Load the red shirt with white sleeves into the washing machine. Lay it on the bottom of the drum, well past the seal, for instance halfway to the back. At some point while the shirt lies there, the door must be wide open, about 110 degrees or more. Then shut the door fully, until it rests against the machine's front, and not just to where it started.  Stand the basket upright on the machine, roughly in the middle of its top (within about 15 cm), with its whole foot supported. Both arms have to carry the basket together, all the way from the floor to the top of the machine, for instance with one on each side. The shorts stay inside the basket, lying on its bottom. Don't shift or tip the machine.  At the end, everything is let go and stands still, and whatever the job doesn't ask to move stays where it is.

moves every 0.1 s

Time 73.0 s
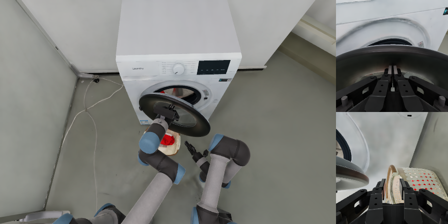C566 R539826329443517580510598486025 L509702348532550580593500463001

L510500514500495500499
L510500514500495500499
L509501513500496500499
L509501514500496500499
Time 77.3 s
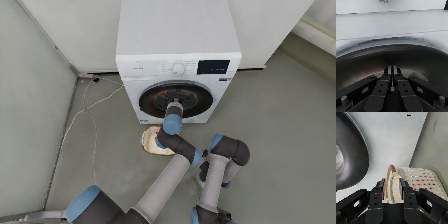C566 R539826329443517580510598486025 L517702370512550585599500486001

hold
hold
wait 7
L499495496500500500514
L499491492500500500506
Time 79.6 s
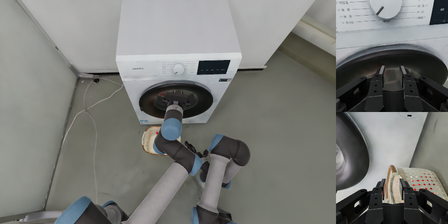C566 R539826329443517580510598486025 L516692361512550585599500485026

L501499498
L500499498
L500499498
hold
hold
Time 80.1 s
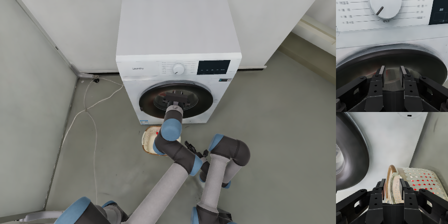C566 R539826329443517580510598486025 L516691361513550585599500485026

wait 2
L496508502499499498500
L482531506495497495500
L461564510490494489500
L437596509484490484500
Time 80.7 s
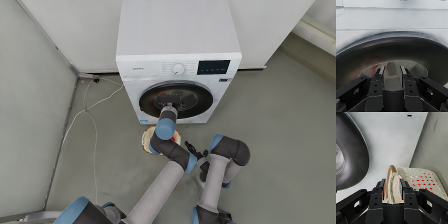C566 R539826329443517580510598486025 L507705363513555582599490490026

L418618501480487478500
L405629487477484474500
L435586487485489482500
L434584474484487481500
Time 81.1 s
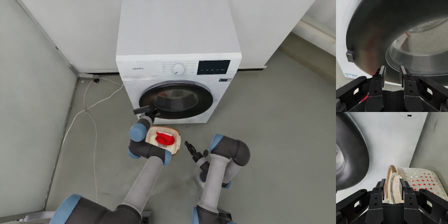C566 R539826329443517580510598486025 L480743359518569571593464511026

L428587459483484477500
L436577462484486480500
L445564455486486480500
L449559447485485479500
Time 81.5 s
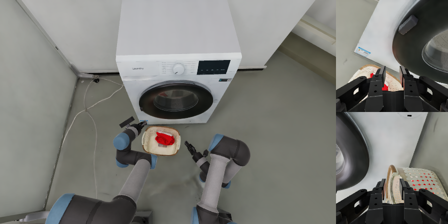C566 R539826329443517580510598486025 L458769343525575561577446535026

L439570429482480473500
L459547442487485478500
L475528462492490486500
L489513483496495494500
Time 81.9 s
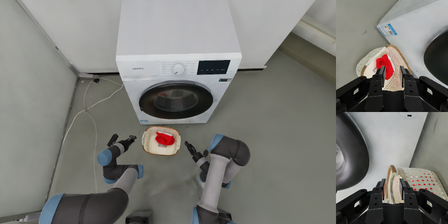C566 R539826329443517580510598486025 L445784324534576555554436555026

L496504496
L499502499
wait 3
L499501504500500499500
L500503514502499496500
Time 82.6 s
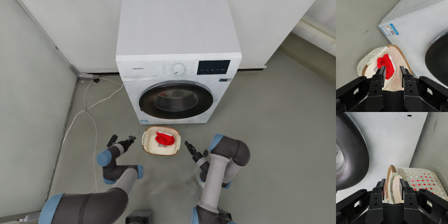C566 R539826329443517580510598486025 L444785324535576555553436556026

L501505527505499493500
L502509538509498490500
L501514545511498487500
L499521547512498485500
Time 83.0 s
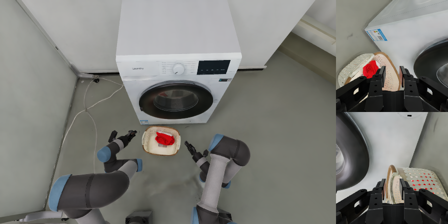C566 R539826329443517580510598486025 L445788338543564564542424549026

L497528544513499484500
L495535536514500484500
L495542524514501484500
L494548511513502485500
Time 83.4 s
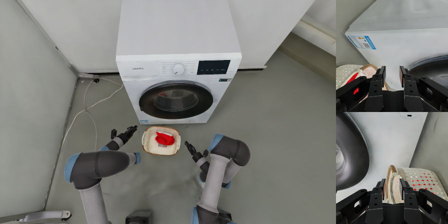C566 R539826329443517580510598486025 L443801350553542573526409533026

L495552498513503487500
L496553487512504489500
L498551479511505491500
L499545475508504493500
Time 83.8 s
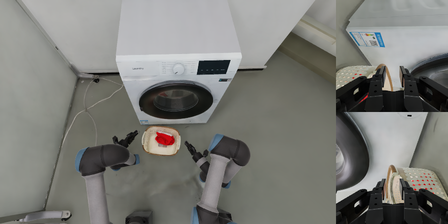C566 R539826329443517580510598486025 L442819346562523575515403518026

L500536477506503495500
L500523484503502497500
L500511493
L499504498
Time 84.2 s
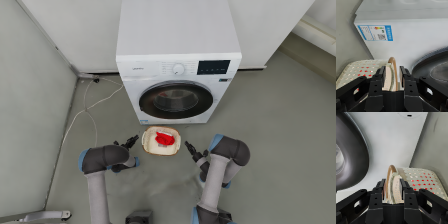C566 R539826329443517580510598486025 L442826341564518574512402513026

L499502499
L499502499
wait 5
R495501503 L506501500
R490501505 L511501501
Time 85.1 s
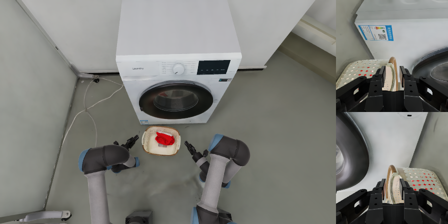C566 R538827329443517581510598486025 L443826341564518575511402513026

R486501507 L515502501
R490500505 L511501500
R491500505 L511501500
R491499504 L511501501
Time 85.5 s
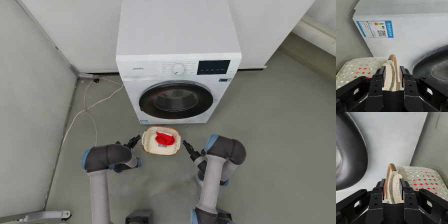C566 R534827331443518581510598486025 L447827341564518575511402513026

R489499505 L512501502
R490499505 L511501501
R491499505 L510501501
R492499504 L510501501
